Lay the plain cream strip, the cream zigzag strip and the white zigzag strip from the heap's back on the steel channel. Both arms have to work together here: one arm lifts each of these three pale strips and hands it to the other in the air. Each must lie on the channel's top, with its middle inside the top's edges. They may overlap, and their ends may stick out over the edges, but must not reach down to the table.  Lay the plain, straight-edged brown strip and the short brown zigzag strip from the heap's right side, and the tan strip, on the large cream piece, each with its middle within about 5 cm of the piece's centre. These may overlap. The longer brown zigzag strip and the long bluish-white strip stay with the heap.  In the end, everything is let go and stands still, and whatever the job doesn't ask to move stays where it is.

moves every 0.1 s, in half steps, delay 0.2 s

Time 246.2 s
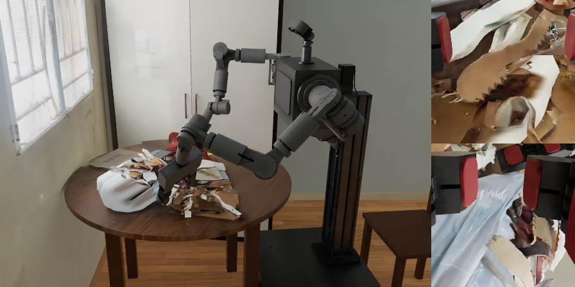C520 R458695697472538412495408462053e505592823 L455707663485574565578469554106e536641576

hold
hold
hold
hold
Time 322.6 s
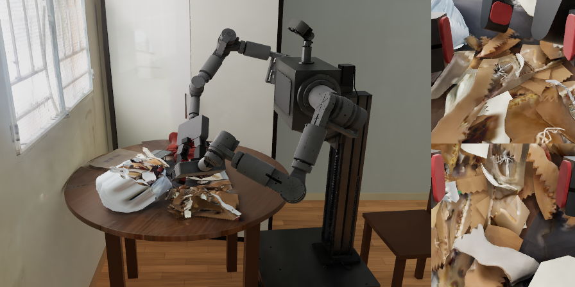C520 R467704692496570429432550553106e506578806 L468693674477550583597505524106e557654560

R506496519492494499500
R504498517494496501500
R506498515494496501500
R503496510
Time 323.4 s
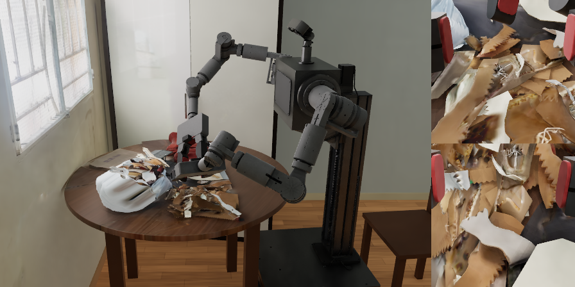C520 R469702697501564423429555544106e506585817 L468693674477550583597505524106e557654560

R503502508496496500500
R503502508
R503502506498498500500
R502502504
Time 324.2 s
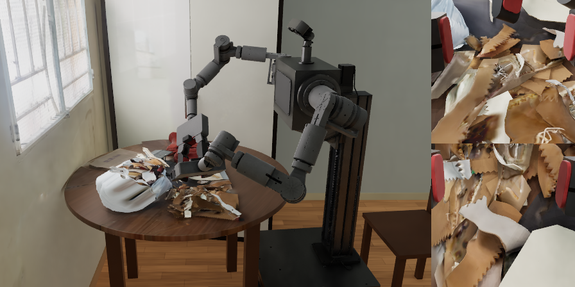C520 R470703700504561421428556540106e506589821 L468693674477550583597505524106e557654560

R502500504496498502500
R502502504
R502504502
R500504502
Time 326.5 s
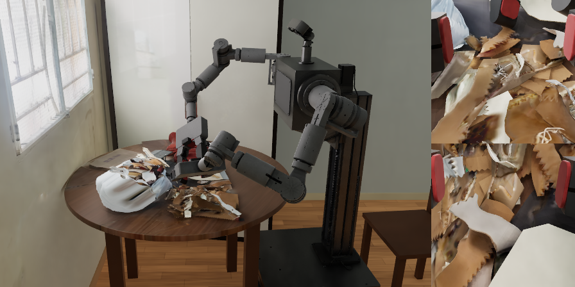C520 R469706699504560420427557538106e505594821 L468693674477550583597505524106e557654560

R497500494
R498500496
R498500496
R498500496
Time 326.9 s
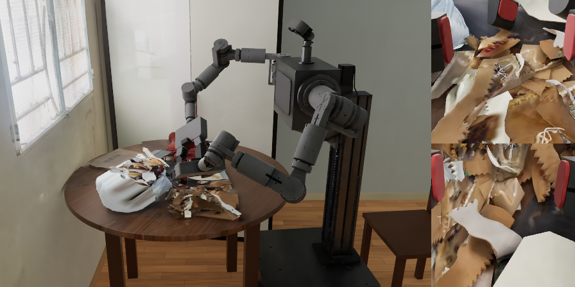C520 R469706698504559420427557538106e505594820 L468693674477550583597505524106e557654560

R498500496
R498500496
R498500496
R496500496
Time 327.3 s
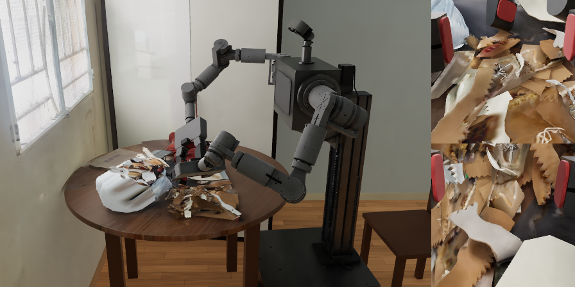C520 R469706698504560420427557538106e504594819 L468693674477550583597505524106e557654560

R496500496
R498500496
R498500496
R498500496
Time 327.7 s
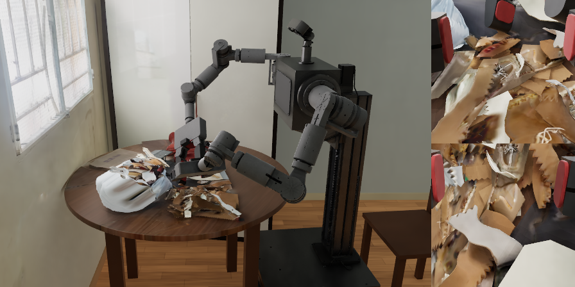C520 R468706697504560420427557538106e504594818 L468693674477550583597505524106e557654560

R498500496
R498500498
R498500500
hold
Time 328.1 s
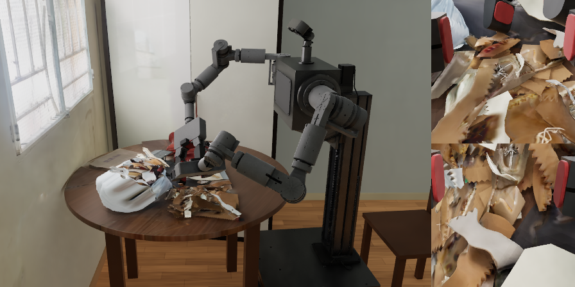C520 R468706696504560420427557538106e504595818 L468693674477550583597505524106e557654560

R500500502
R500500500
R500500500
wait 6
L496504502502502502482
L492510503504504502482
L492512503506504501481
L491512505508504501488
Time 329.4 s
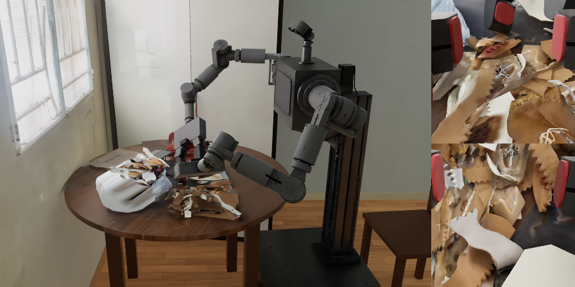C520 R468706696504559420427557538106e504595817 L467695674477549584597505523082e557654561

L491510507508504501500
L493510507506504501492
L493510505506504501485
L493510505506504501500
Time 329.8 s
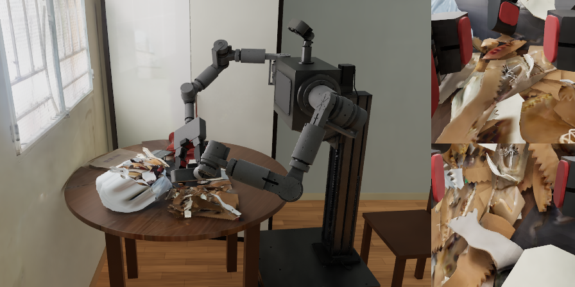C520 R468706696504559420427557538106e504595817 L464697675479544587598505521063e555655564

L493508505504504500505
L495504506504504502511
L498504504504502502496
L498506504504502500489
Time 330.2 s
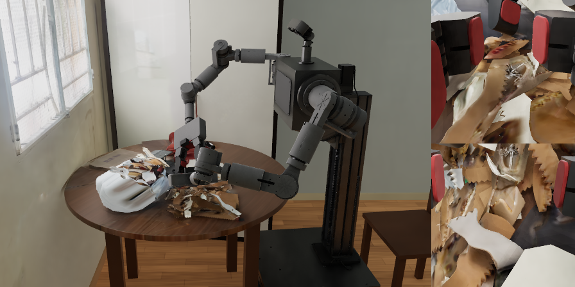C520 R468706696504559420427557538106e504595817 L463699676481541589598505519058e553655566

L496506504
L496506504502502500500
L496504504504502500510
L498504504504502500512
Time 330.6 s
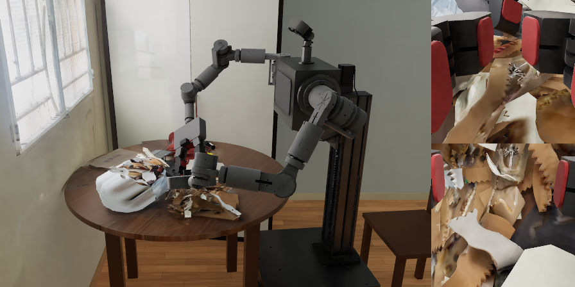C520 R468706696504559420427557538106e504595817 L462701676482539590598505518036e551654568

L498502504
L498502502
L498502502502502500500
L498504502
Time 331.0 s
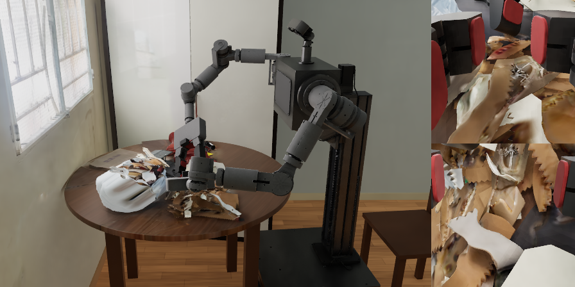C520 R468706696504559420427557538106e504595817 L461702677482538591598505517045e549654570

L498502502502502500509
L498502502502502500511
L498502504502502500505
L498504504
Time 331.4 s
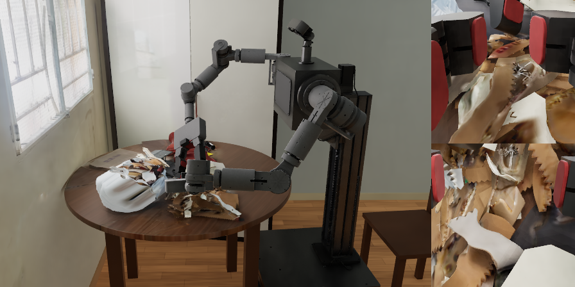C520 R468706696504560420427557538106e504595817 L461702677484537592599505515051e547653572

L498502502502502502500
L500502502502502502505
L498502502502500500510
L500502502502500500510
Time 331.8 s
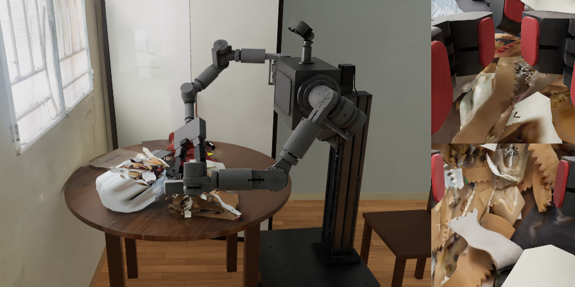C520 R468706696504560420427557538106e504595817 L460703678485535592599506514038e545651573

hold
hold
hold
L500500500500500500507
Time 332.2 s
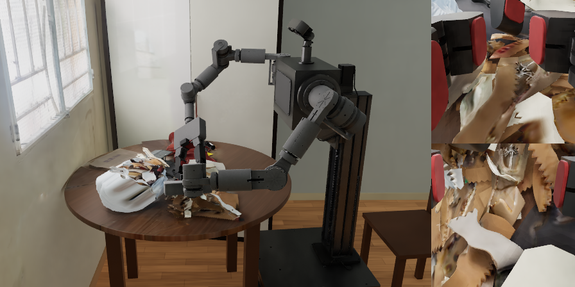C520 R468706696504560420427557538106e504595817 L460704678484534593599506514044e545651574

L500500500500500500510
L500500500500500500509
hold
hold
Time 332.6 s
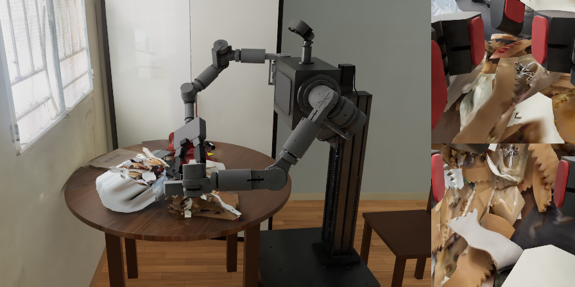C520 R468706696504560420427557538106e504595817 L460703678484534593599506514052e545651574

L500500500500500500505
L500500500500500500509
L500500500500500500512
L500500500500500500507
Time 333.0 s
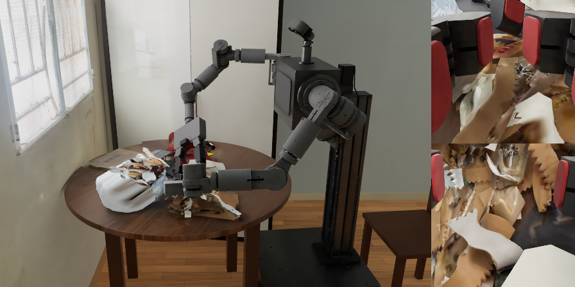C520 R468706696504560420427557538106e504595817 L460703678484534593599506514046e545651574

hold
hold
hold
L500500500500500500510
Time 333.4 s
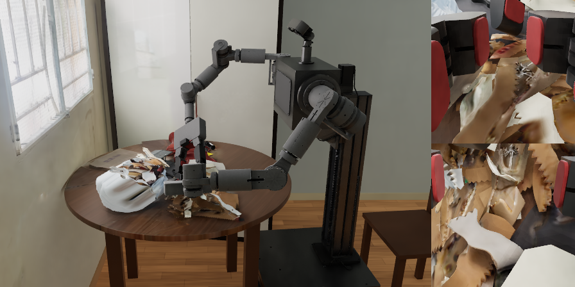C520 R468706696504560420427557538106e504595817 L460703678484534593599506514040e545651574

L500500500500500500512
hold
hold
hold
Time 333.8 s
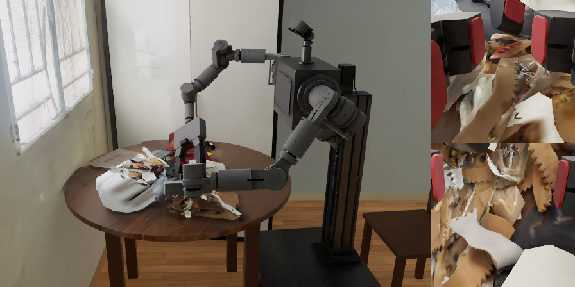C520 R468706696504560420427557538106e504595817 L460703678484534593599506514052e545651574

hold
L500500500500500500509
L500500500500500500511
L500500500500500500505
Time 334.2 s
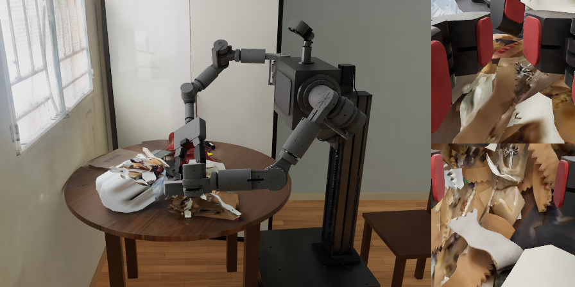C520 R468706696504560420427557538106e504595817 L460703678484534593599506514043e545651574

hold
hold
hold
L500500500500500500509
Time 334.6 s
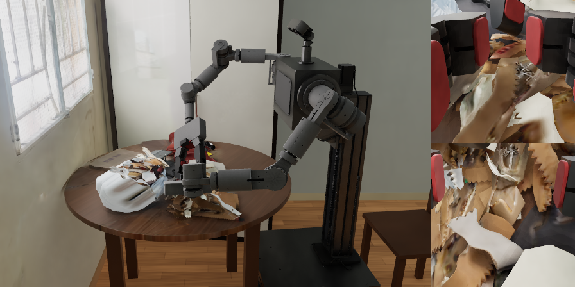C520 R468706696504560420427557538106e504595817 L460703678484534593599506514036e545651574

L500500500500500500510
hold
hold
hold
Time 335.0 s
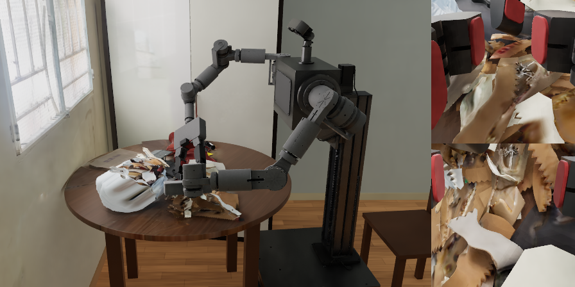C520 R468706696504560420427557538106e504595817 L460703678484534593599506514052e545651574

hold
L500500500500500500510
L500500500500500500512
hold
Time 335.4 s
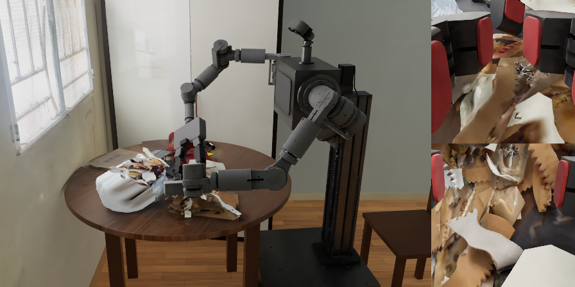C520 R468706696504560420427557538106e504595817 L460703678484534593599506514050e545651574

hold
hold
hold
L500500500500500500510
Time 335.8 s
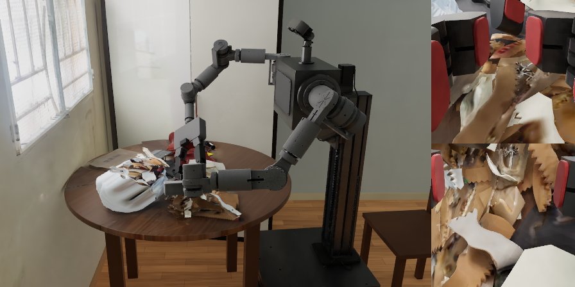C520 R468706696504560420427557538106e504595817 L460703678484534593599506514039e545651574

L500500500500500500510
hold
hold
hold
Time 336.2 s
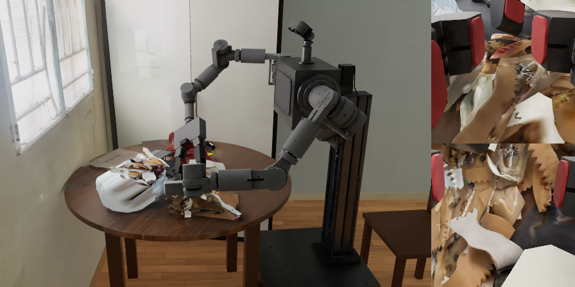C520 R468706696504560420427557538106e504595817 L460703678484534593599506514051e545651574

L500500500500500500507
L500500500500500500512
L500500500500500500509
hold
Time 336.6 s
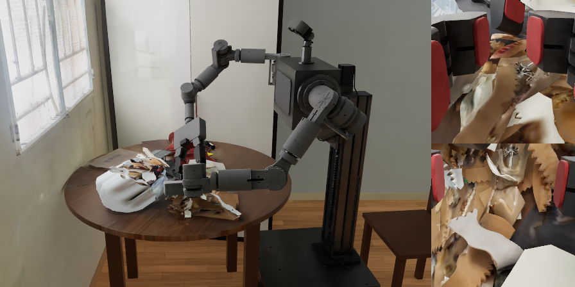C520 R468706696504560420427557538106e504595817 L460703678484534593599506514048e545651574

hold
hold
L500500500500500500507
L500500500500500500510
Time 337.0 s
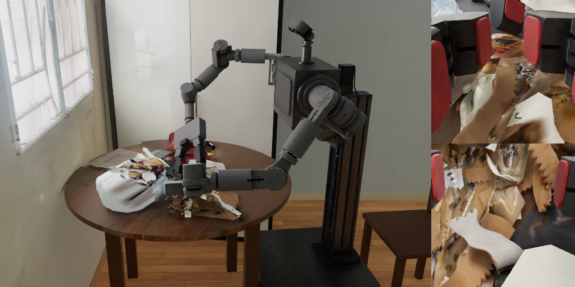C520 R468706696504560420427557538106e504595817 L460703678484534593599506514037e545651574

L500500500500500500509
hold
hold
hold
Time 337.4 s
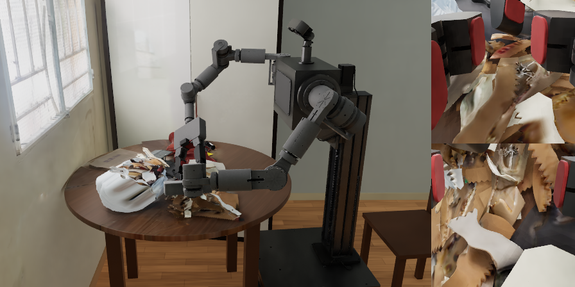C520 R468706696504560420427557538106e504595817 L460703678484534593599506514050e545651574

L500500500500500500508
L500500500500500500510
L500500500500500500507
hold
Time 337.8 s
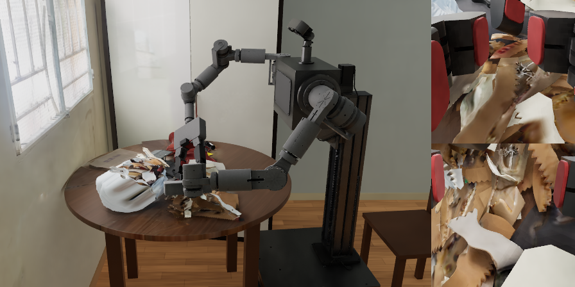C520 R468706696504560420427557538106e504595817 L460703678484534593599506514048e545651574

hold
hold
L500500500500500500508
L500500500500500500513
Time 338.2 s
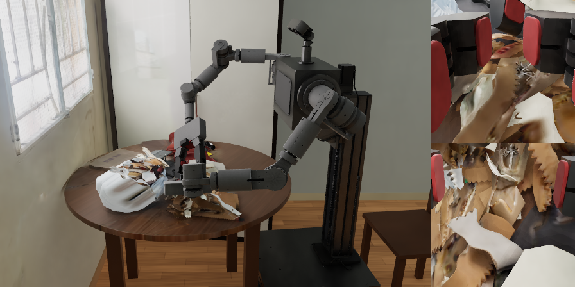C520 R468706696504560420427557538106e504595817 L460703678484534593599506514037e545651574

L500500500500500500508
hold
hold
hold
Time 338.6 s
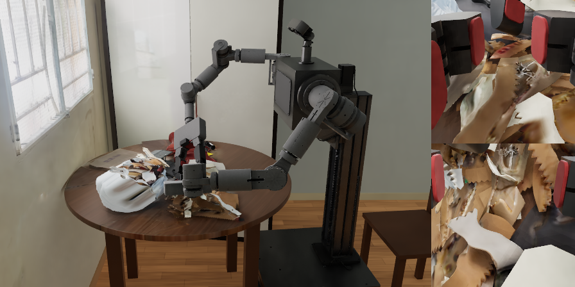C520 R468706696504560420427557538106e504595817 L460703678484534593599506514050e545651574

L500500500500500500507
L500500500500500500512
L500500500500500500509
hold
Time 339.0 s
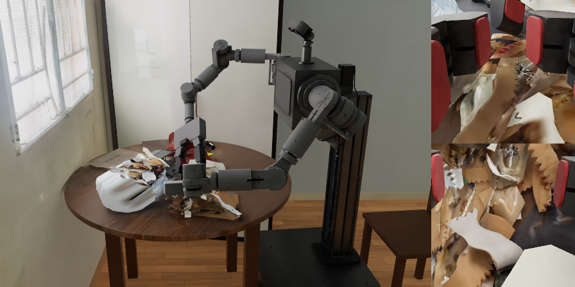C520 R468706696504560420427557538106e504595817 L460703678484534593599506514047e545651574

hold
hold
L500500500500500500511
L500500500500500500512
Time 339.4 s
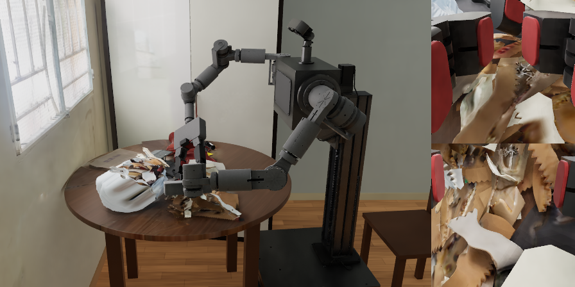C520 R468706696504560420427557538106e504595817 L460703678484534593599506514036e545651574

hold
hold
hold
L500500500500500500506
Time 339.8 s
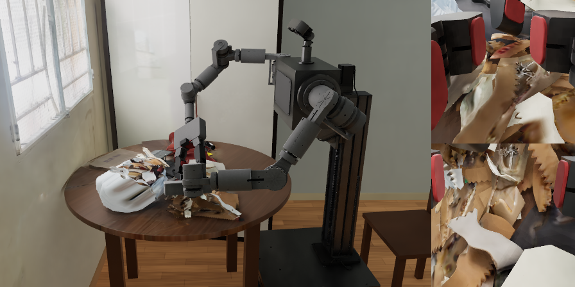C520 R468706696504560420427557538106e504595817 L460703678484534593599506514041e545651574

L500500500500500500510
L500500500500500500509
hold
hold
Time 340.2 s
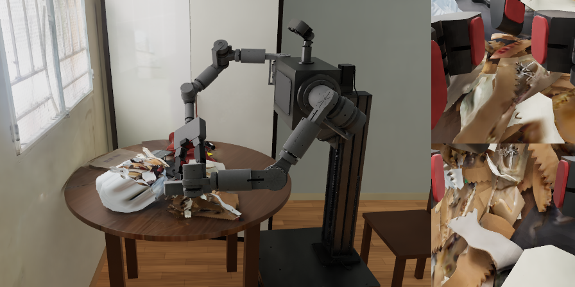C520 R468706696504560420427557538106e504595817 L460703678484534593599506514052e545651574

hold
L500500500500500500508
L500500500500500500510
L500500500500500500508
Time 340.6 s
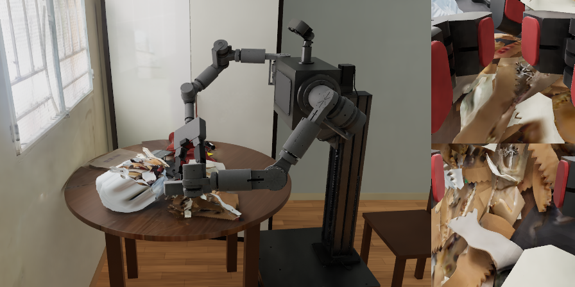C520 R468706696504560420427557538106e504595817 L460703678484534593599506514039e545651574

hold
hold
hold
L500500500500500500507
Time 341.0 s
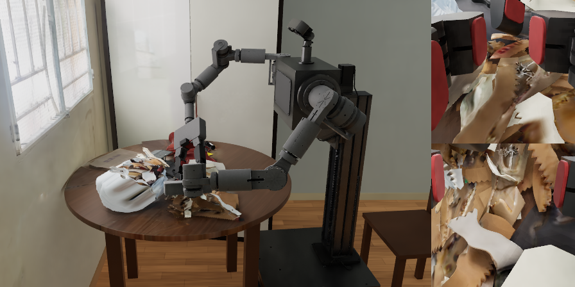C520 R468706696504560420427557538106e504595817 L460703678484534593599506514039e545651574

L500500500500500500512
L500500500500500500509
hold
hold
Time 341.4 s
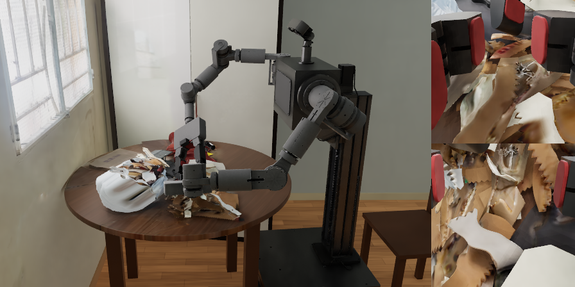C520 R468706696504560420427557538106e504595817 L460703678484534593599506514052e545651574

hold
L500500500500500500508
L500500500500500500509
L500500500500500500507
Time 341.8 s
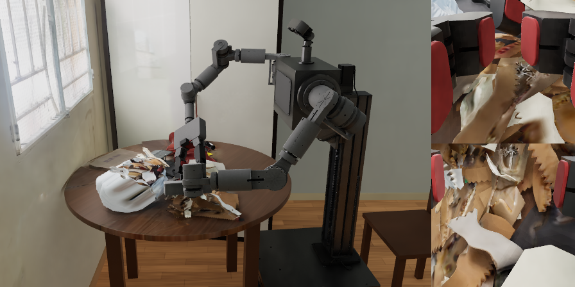C520 R468706696504560420427557538106e504595817 L460703678484534593599506514040e545651574

hold
hold
hold
L500500500500500500508
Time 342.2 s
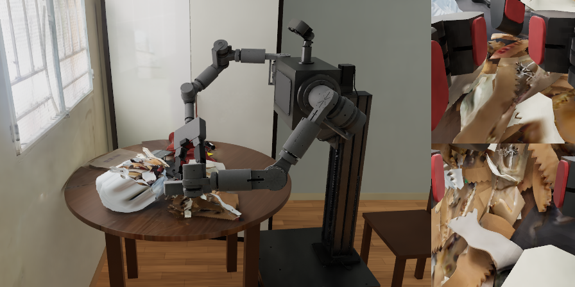C520 R468706696504560420427557538106e504595817 L460703678484534593599506514043e545651574

L500500500500500500512
L500500500500500500507
hold
hold
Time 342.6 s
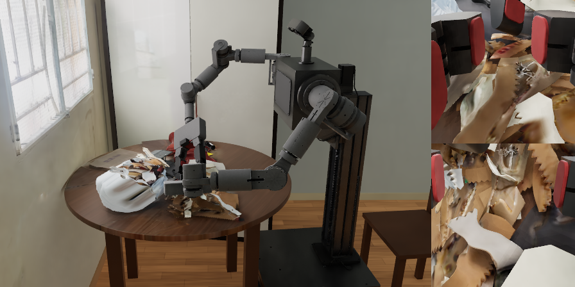C520 R468706696504560420427557538106e504595817 L460703678484534593599506514052e545651574

hold
L500500500500500500508
L500500500500500500511
L500500500500500500507
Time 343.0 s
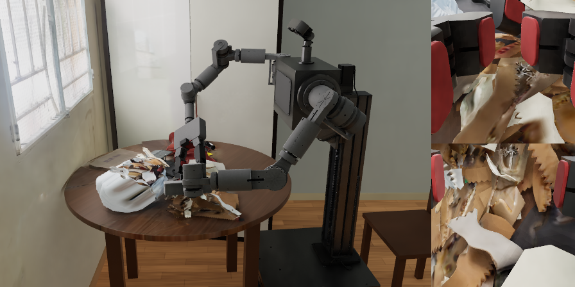C520 R468706696504560420427557538106e504595817 L460703678484534593599506514040e545651574

hold
hold
hold
L500500500500500500510
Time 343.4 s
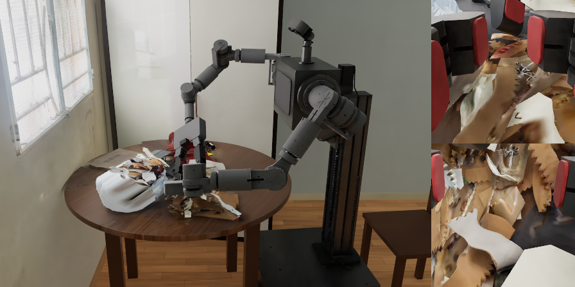C520 R468706696504560420427557538106e504595817 L460703678484534593599506514041e545651574

L500500500500500500511
hold
hold
hold
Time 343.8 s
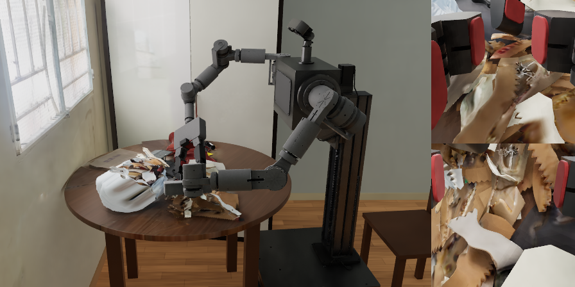C520 R468706696504560420427557538106e504595817 L460703678484534593599506514051e545651574

hold
L500500500500500500510
L500500500500500500512
L500500500500500500505
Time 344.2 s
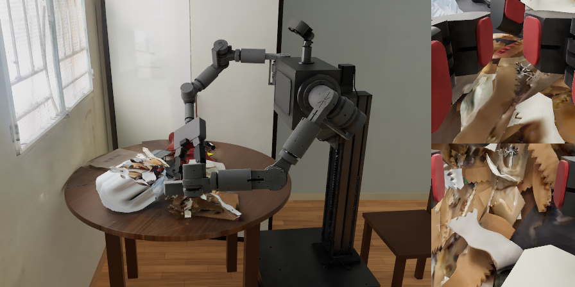C520 R468706696504560420427557538106e504595817 L460703678484534593599506514043e545651574

hold
hold
L500500500500500500505
L500500500500500500510
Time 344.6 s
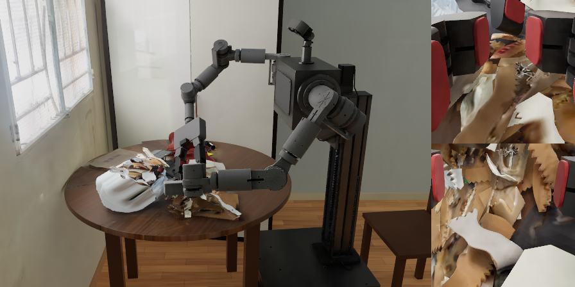C520 R468706696504560420427557538106e504595817 L460703678484534593599506514039e545651574

L500500500500500500509
hold
hold
hold
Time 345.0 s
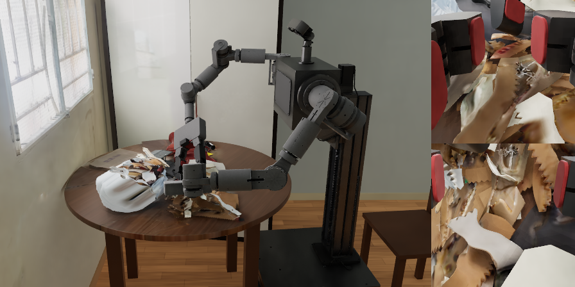C520 R468706696504560420427557538106e504595817 L460703678484534593599506514050e545651574

L500500500500500500508
L500500500500500500510
L500500500500500500508
hold
